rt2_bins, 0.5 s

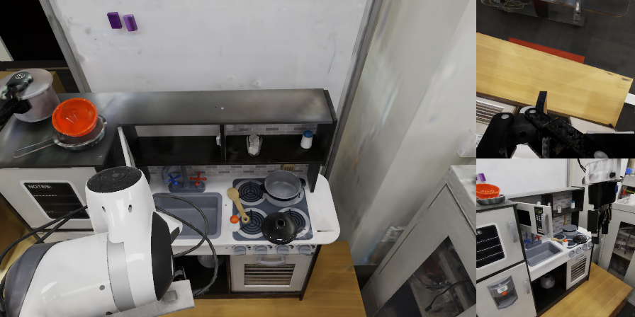R 382 117 275, -16 4 -99, -18 98 6, 88. Camera 148 -32 940, 68 -6 -73, -10 -100 -1

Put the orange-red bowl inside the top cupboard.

0 186 147 186 150 67 146 1
